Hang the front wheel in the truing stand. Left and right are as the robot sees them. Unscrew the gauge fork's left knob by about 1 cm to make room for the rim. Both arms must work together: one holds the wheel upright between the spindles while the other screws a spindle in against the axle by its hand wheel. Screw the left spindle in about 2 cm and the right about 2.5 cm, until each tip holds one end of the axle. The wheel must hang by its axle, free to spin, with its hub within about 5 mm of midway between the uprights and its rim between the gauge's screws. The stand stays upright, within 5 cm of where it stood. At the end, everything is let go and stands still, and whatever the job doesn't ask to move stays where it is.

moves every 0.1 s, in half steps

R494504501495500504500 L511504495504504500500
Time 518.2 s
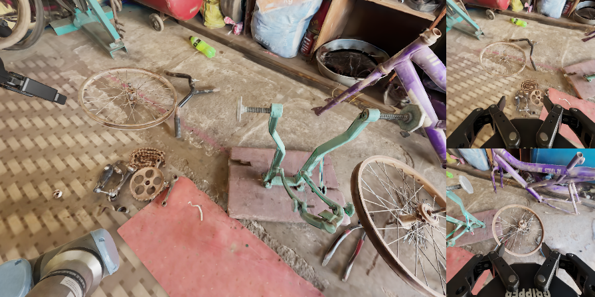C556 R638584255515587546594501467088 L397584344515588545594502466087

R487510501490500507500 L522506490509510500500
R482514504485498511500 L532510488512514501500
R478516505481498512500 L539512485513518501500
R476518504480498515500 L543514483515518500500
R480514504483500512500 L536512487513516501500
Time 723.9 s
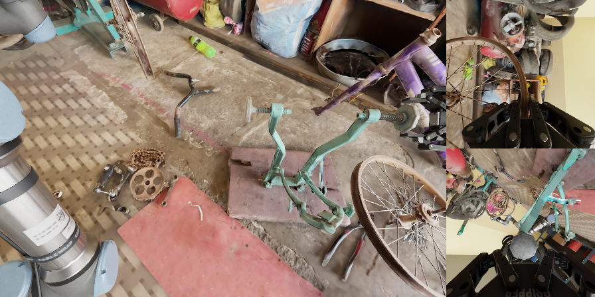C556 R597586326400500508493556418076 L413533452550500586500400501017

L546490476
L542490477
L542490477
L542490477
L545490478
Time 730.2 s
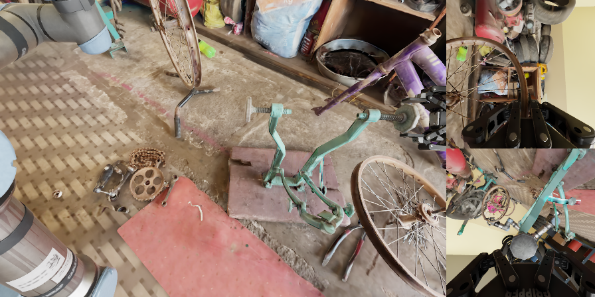C556 R597586326400500508493556418076 L457530433550500586500400500017

L542502482
L541502480
L543500479
L545500478
L546500480
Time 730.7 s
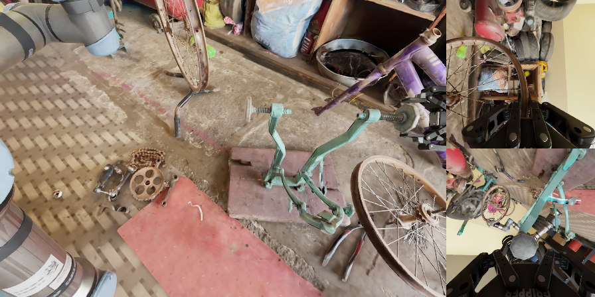C556 R597586326400500508493556418076 L464530430551500586500400500017

L546500480
L546500480
L540500482501500502490
L541500480
L541500480
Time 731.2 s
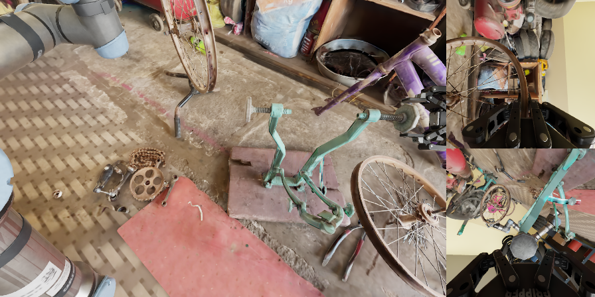C556 R597586326400500508493556418076 L470530427551500586500400500017

L543500479
L545500478
L546500480
L548500479
L548498479499502503490
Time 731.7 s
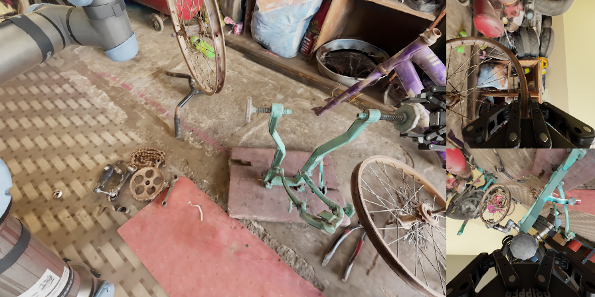C556 R597586326400500508493556418076 L476530424551500586501400500017

L542498482
L541500484
L541500484
L543502483
L545502483
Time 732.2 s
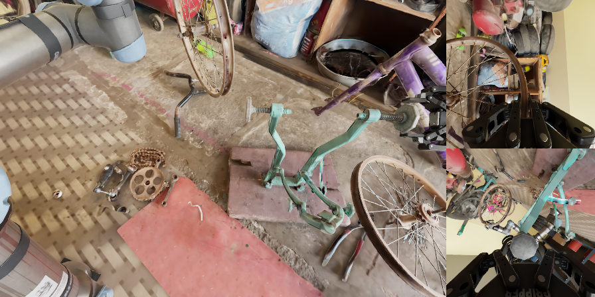C556 R597586326400500508493556418076 L483529421552501586502400500017

L547502482
L548502479
L548500479
L542500482
L543500483
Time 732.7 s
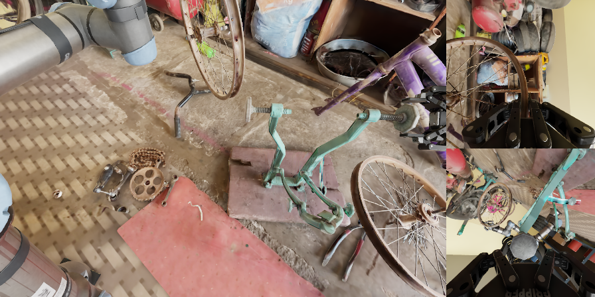C556 R597586326400500508493556418076 L489529418552501586502400500017

L543500483
L545502483
L545502483
L547502482501502502490
L546502480
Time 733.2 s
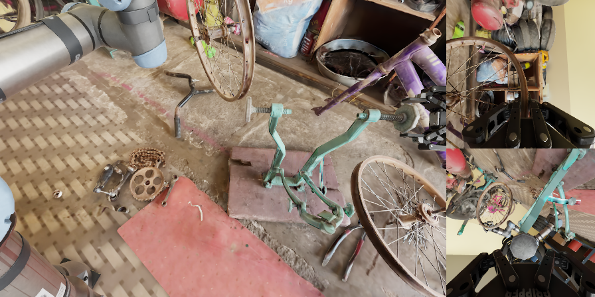C556 R597586326400500508493556418076 L496529415552501585502400500017

L548500479
L540500482
L543500483
L543500483
L545502483
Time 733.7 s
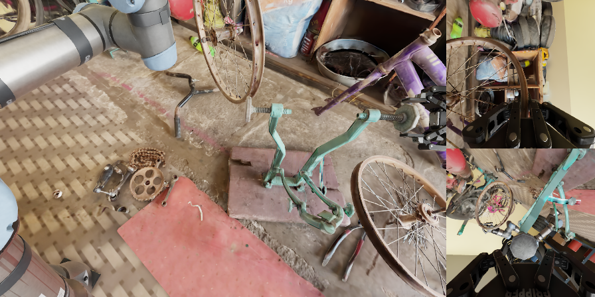C556 R597586326400500508493556418076 L502529412552501585503400500017

L547502482
L546502480
L546502480
L548500479
L543500483
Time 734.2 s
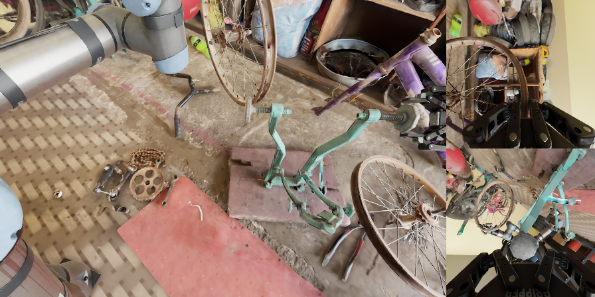C556 R597586326400500508493556418076 L508529409552501585503400500017

L542500482499500503490
L542502482
L544502481
L546502480499502503490
L546502480
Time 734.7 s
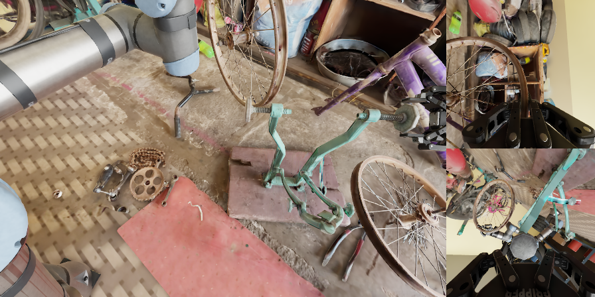C556 R597586326400500508493556418076 L515529406553502585504400500017

L548500479
L548500479
L540500482
L540502481500504500490
L539502479
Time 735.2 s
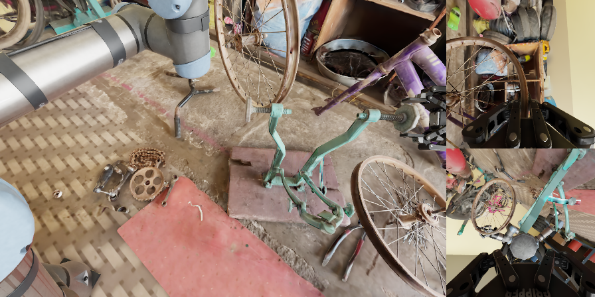C556 R597586326400500508493556418076 L521529403553502584504400500017

L540502476500506500490
L542502475
L543500473500506500490
L543502473500506500490
L542502475500506500490
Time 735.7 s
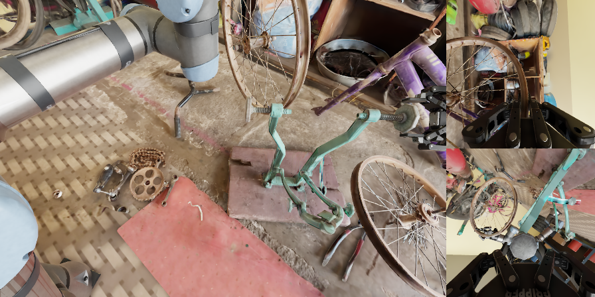C556 R597586326400500508493556418076 L527529399556502583504400500017

L541502473500508500490
L540502472500508500490
L541502469501510502490
L540502467499510503490
L542502466499512503490
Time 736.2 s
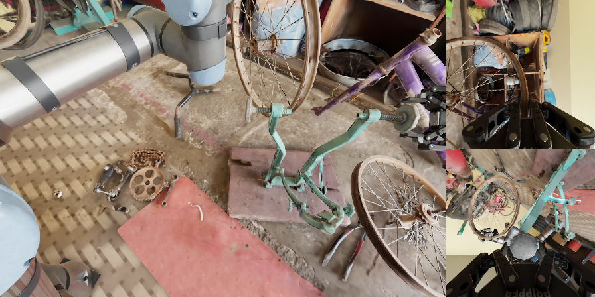C556 R597586326400500508493556418076 L532529395559502580504400499017

L541502465498512501490
L536500471500510500490
L535500470500510500490
L535500470500510500490
L536502467500512500490
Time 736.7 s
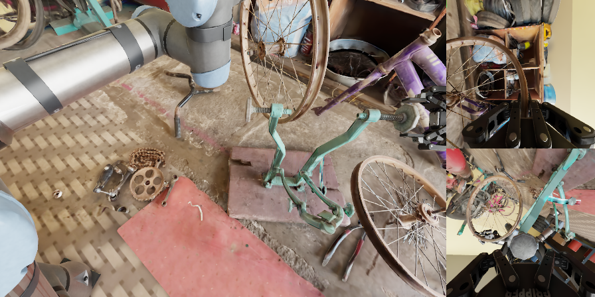C556 R597586326400500508493556418076 L537529390564502577505400499017

L538502466500512500490
L538502466500512500490
L539502463500512500490
L533500470500510500490
L533500470500510500490
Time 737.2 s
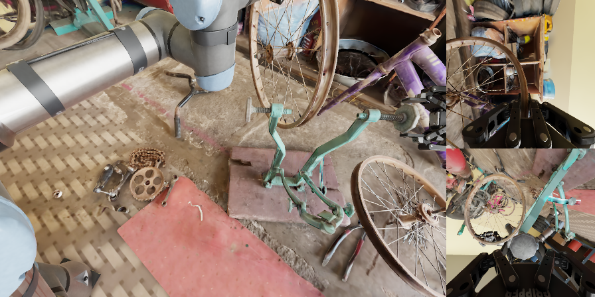C556 R597586326400500508493556418076 L542529385568502573505400499017

L532500469500512500490
L534502468500512500490
L535502465500512500490
L537502464500512500490
L538502462500512500490
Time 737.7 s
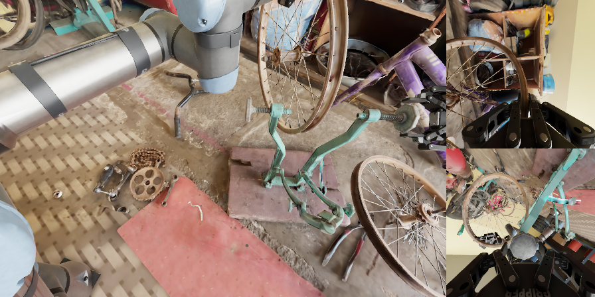C556 R597586326400500508493556418076 L547529381572502569504400499017

L530500469500510500490
L528500468500510500490
L527500466500510500490
L527502462500510500490
L528502459500512500490
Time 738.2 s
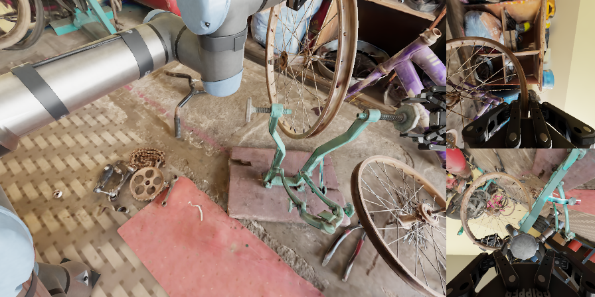C556 R597586326400500508493556418076 L551529376576502565504400499017

L526502456500512500490
L524500459500510500490
L520498456500510500490
L519498454500510500490
L519500453500510500490
